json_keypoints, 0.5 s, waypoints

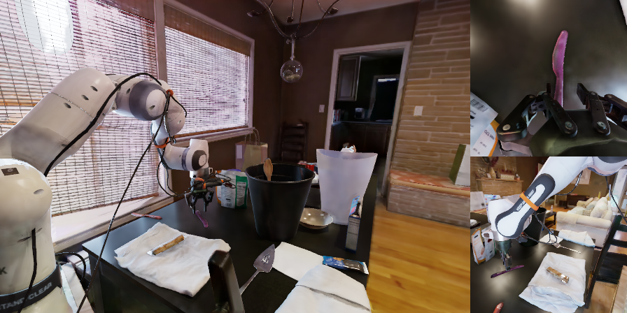R 620 232 42, -1 0 -100, -95 31 1, 52. Camera 12 -601 533, 70 68 -22, 70 -71 1
{"arm": {"points": [621.6, 232.4, 161.9, 654.5, 221.0, 41.6, 586.3, 243.3, 42.2]}}

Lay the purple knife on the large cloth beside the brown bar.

{"arm": {"points": [623.8, 230.7, 128.4, 657.8, 219.9, 8.3, 589.4, 242.2, 8.4]}}
